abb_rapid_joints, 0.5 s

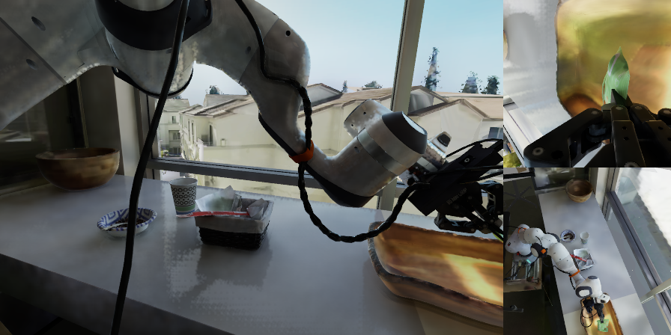R joints -27 50 -26 -77 -44 162 -11, 590 -656 125, 14 -77 -63, -14 61 -78, 1. Camera -7 -470 343, 84 49 -23, 51 -86 1
MoveAbsJ [-27.2,50.1,-26.1,-77.4,-44.1,161.6,-11.5], vmax, fine, tool0;
g_MoveTo 1.4;

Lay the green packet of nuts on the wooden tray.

MoveAbsJ [-26.4,67.7,-36.7,-62.4,-46.7,167.7,2.7], vmax, fine, tool0;
g_MoveTo 0.2;
